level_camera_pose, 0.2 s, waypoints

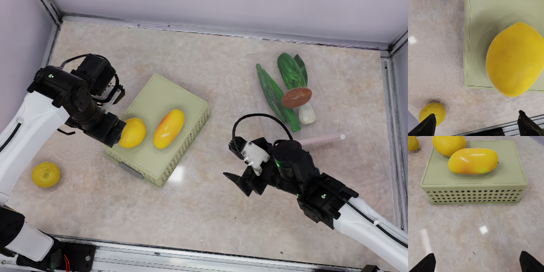R 93 756 190, -68 60 42, 53 1 85, 83. L -244 751 263, 0 100 1, 89 0 -45, 83. Camera 920, 1 95 32, 100 -1 0
R523689298432560542553501585083 L439688316500600501589500455083

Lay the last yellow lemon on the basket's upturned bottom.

R523689298432560542553500585082 L429686312502600506590501457088
